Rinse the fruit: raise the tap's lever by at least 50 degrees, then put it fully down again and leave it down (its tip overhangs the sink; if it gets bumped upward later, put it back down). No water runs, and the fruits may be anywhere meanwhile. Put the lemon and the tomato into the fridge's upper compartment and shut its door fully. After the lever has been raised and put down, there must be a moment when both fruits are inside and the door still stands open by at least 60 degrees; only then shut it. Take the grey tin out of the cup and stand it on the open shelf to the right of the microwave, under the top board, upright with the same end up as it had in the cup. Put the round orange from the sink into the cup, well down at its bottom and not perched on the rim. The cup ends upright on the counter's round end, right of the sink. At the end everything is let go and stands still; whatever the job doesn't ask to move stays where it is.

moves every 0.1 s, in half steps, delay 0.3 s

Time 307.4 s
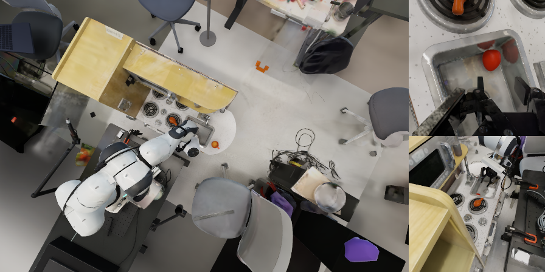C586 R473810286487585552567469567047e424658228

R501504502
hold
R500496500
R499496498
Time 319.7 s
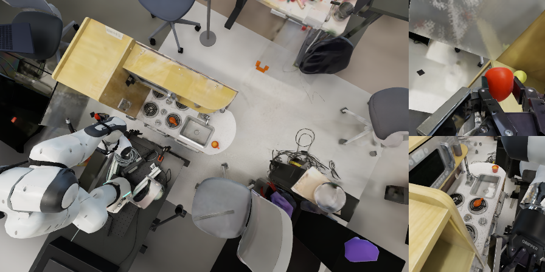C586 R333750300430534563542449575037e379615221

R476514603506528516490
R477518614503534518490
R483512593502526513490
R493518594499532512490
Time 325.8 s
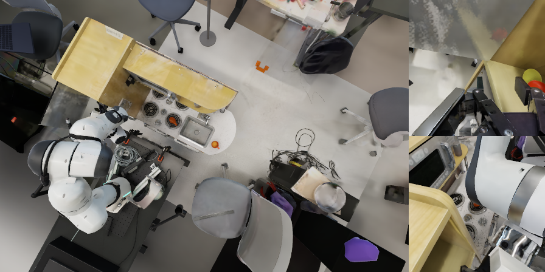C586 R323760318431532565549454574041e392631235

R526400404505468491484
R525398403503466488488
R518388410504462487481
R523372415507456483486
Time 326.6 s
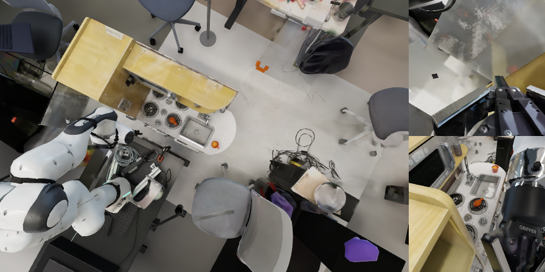C586 R334731296415539536506439579000e371608207

R492388535502470457500
R476396547500472456500
R457408552498472456500
R451416554498474456500
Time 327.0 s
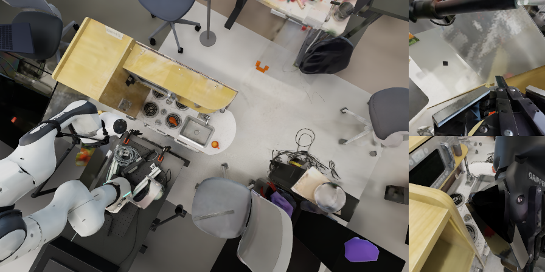C586 R338715298421556525479437575000e353605195

R442426556497476453500
R434434554497478453500
R425442549495480455500
R418450545494482457500
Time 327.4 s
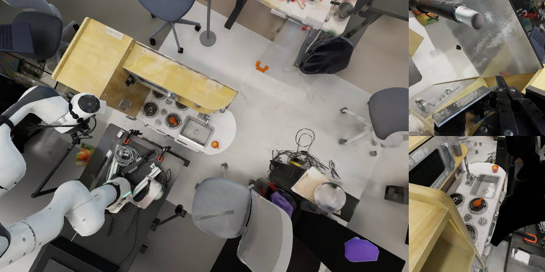C586 R333703307434574516454444569000e345605191

R432462534495486469500
R428466531494488471500
R428470531495488469500
R438476526495490475500
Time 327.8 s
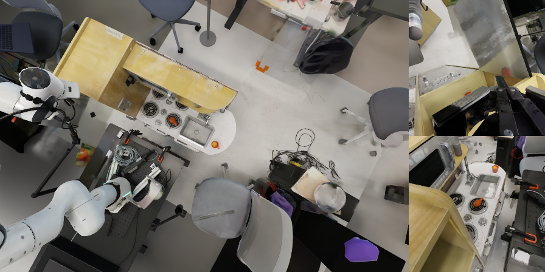C586 R322695314454588509434459563000e343606192

R428474525496490472500e556498550
R425476522497488468500e580500568
R439480517497492476500
R423482513499490477500
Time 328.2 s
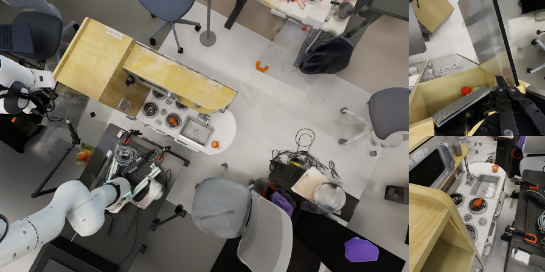C586 R313693317470595506424472559000e345606195

R418490509498490472500
R410496501500490465500e586530617
R409498492498490466500e562536616
R431502492497494476500
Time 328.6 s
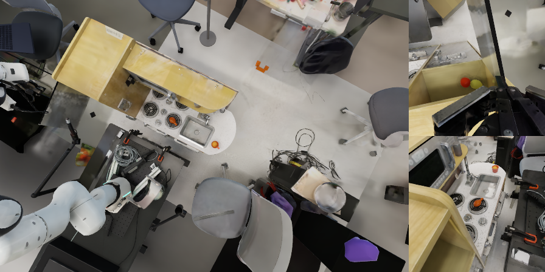C586 R304690320489599509416487553000e353606203

R450510493496498480500
R468518497496500480500
R476520497495500482500
R482526497494502486500
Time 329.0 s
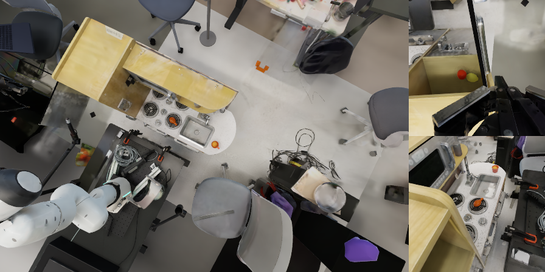C586 R291689319505599512412498547000e359609214

R490526499495504490500
R498526501494504492500
R502526501493504494500
R502526499493504494500
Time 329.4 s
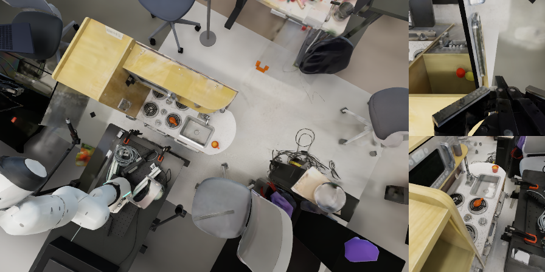C586 R287691319510599513411503545000e359612220

R501526498496506493500
R501524498496506493500
R501518498496504493500
R503512497495504494500
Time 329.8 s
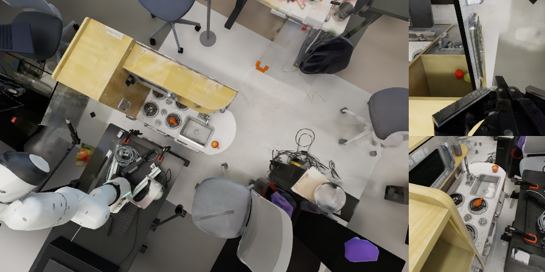C586 R286694319510599512411504545000e359613222

R505510497495504494500
R507508498495506494500
R507508496496504493500
R506508495497504495500
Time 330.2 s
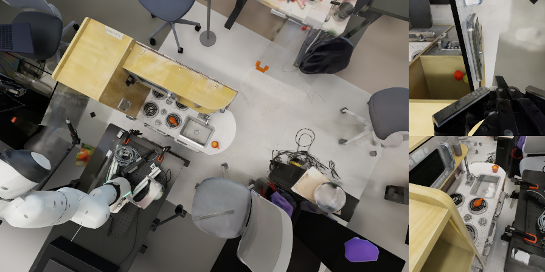C586 R285695319511599512411504545000e359614224

R503504497
hold
hold
hold
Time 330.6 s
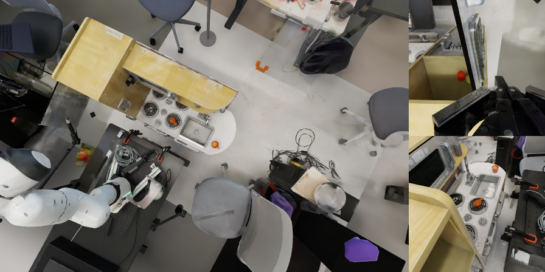C586 R286697319513599510412507547000e359614225

hold
hold
hold
R501526498
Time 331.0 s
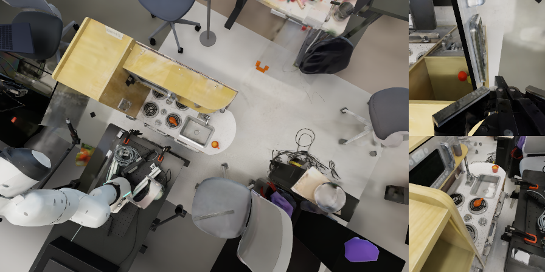C586 R286697319513599510412507547000e359615225

R501552496
R502580494
R500598494
R499596496
R511582491
R523568486
R548544479506500500500
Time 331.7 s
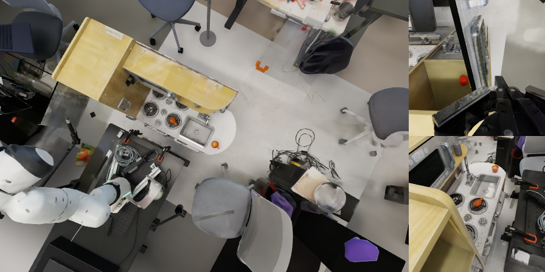C586 R287708318515598509412509547000e359616227

R573524473507502496500
R596510472512506493500
R605500469514506489500
R615500471515508486500
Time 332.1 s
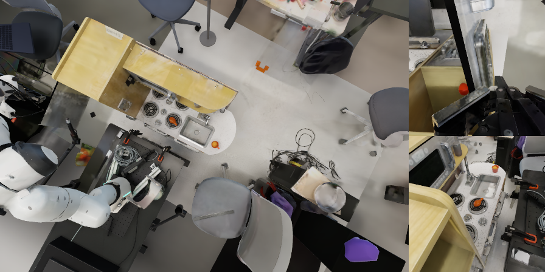C586 R291717316515599508413509548000e361616227

R620502475513508483500
R620502488513508483500
R617504499513508483500
R609504511513506485500
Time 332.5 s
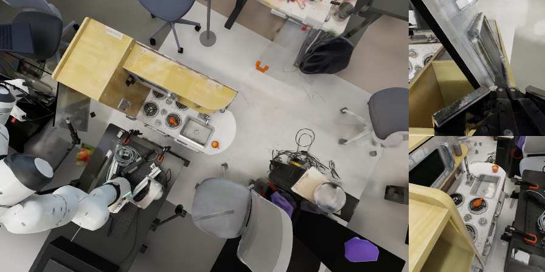C586 R304717316520597514415510552000e361612219

R603506524513506485500
R585506529512504487500
R569506529511502491500
R549508525510502495500
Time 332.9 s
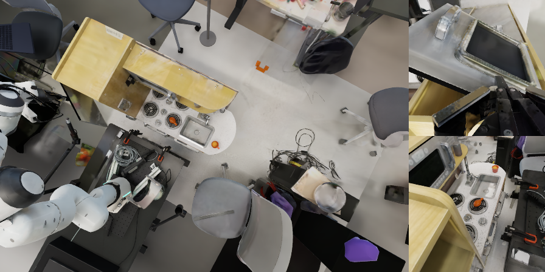C586 R319717317528594517419514557000e360609213

R537508523507502496500
R527510521507500498500
R521510521e504504507
R517510522
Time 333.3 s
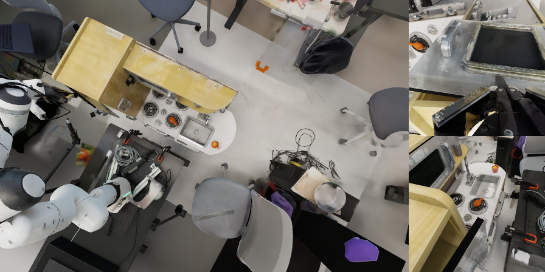C586 R327717322534592521421516559000e360609213

R512508522504500501500
R508506523
R508506523
R511504526
